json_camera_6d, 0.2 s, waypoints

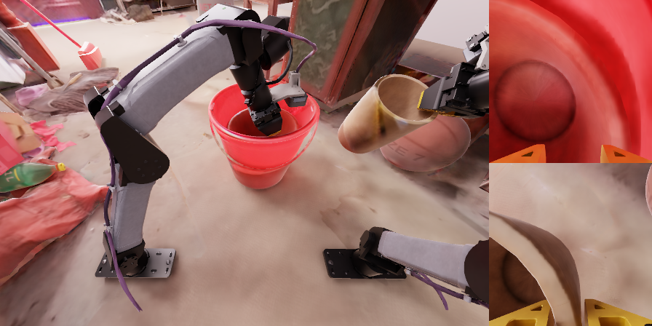R 384 -120 358, 1 -4 100, 97 26 0, 12. L 75 -94 459, 43 53 73, 17 75 -64, 25. Camera 562, -1 -64 -77
{"right": {"position": [0.384, -0.120, 0.358], "rotation": [0.261, -0.964, -0.041, 0.965, 0.262, -0.001], "gripper": 0.012}, "left": {"position": [0.075, -0.094, 0.459], "rotation": [0.887, -0.400, -0.230, 0.170, 0.747, -0.643], "gripper": 0.025}}

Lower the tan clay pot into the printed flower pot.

{"right": {"position": [0.368, -0.144, 0.308], "rotation": [0.254, -0.949, -0.185, 0.967, 0.251, 0.043], "gripper": 0.000}, "left": {"position": [0.064, -0.132, 0.415], "rotation": [0.804, -0.472, -0.361, 0.203, 0.789, -0.580], "gripper": 0.026}}
